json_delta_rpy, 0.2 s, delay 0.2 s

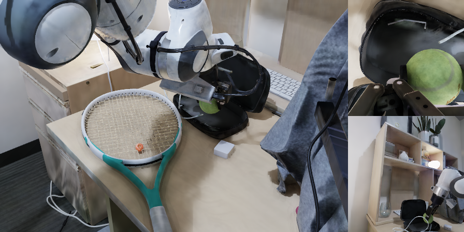R 825 -78 68, 40 -1 -92, 0 100 -1, 61. Camera 37 -460 604, 70 45 -55, 54 -84 0

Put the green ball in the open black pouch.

{"arm": {"position": {"x": 2.5, "y": 0.3, "z": -5.7}, "grip": 0.25}}
